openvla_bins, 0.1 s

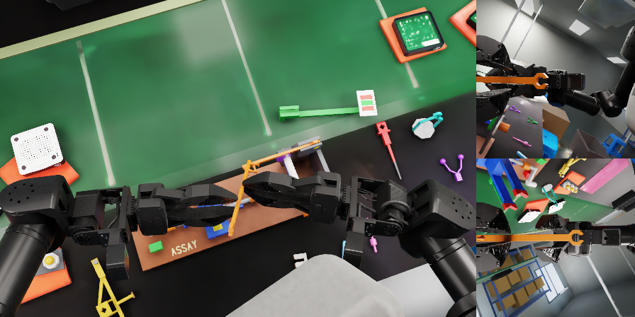R 19 51 920, -98 -14 15, -1 -71 -71, 9. L -12 81 888, 100 -6 4, 2 71 70, 27. Camera 1142, 0 -29 -96

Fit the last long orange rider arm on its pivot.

128 128 128 128 128 128 0 129 128 128 128 128 128 74
